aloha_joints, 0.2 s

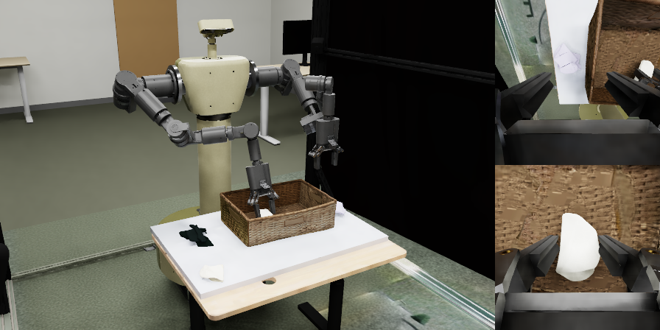R joints -38 113 27 -53 20 87 63, 437 27 42, 33 2 -94, 1 -100 -2, 56. L joints -140 -92 126 -92 -33 130 -49, 471 289 210, 1 0 -100, 0 -100 0, 75. Camera 1909 -836 874, -83 44 -34, 47 88 0
[-2.438, -1.603, 2.195, -1.598, -0.582, 2.275, -0.862, 0.97, -0.664, 1.970, 0.473, -0.926, 0.343, 1.513, 1.095, 0.72]

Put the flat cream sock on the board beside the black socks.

[-2.438, -1.603, 2.195, -1.598, -0.582, 2.275, -0.862, 1.00, -0.660, 1.965, 0.476, -0.929, 0.345, 1.517, 1.096, 0.70]
